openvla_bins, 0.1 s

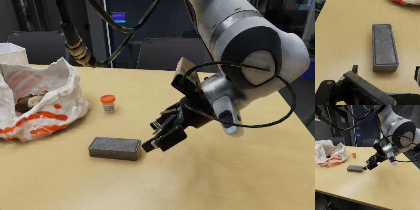R -22 76 494, -78 50 37, 16 -41 90, 88. Camera 352, -2 -89 -45

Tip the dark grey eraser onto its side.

128 128 128 128 128 128 255
